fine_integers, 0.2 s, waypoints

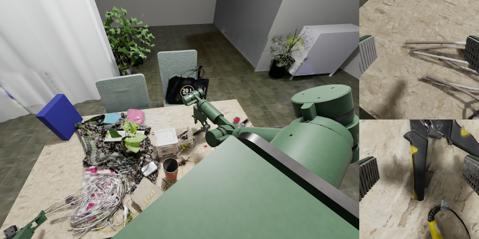R 523 -596 65, -1 -14 -99, -100 6 0, 83. L 608 417 126, 73 0 -69, 0 -100 0, 85. Base. Head -40 49. Camera 102 -41 919, 51 -43 -75, -64 -76 0
52264,-59621,6460,20830,-22082,1412,8332,60827,41691,12583,-28832,-1,-12427,8520,0,0,0,-6973,8501

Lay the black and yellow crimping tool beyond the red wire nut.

51889,-59957,7496,20742,-21872,1668,8508,60826,41695,12582,-28831,-2,-12426,8520,0,0,0,-6960,8490
